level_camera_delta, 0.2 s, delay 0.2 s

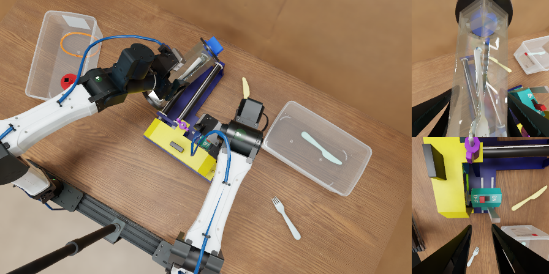R 45 767 99, -15 99 9, 57 1 82, 35. L -76 745 298, 66 66 36, 55 -11 -83, 65. Camera 959, 0 99 16, 100 0 0

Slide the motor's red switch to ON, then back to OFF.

R500500500500500500499 L516517513486472524460
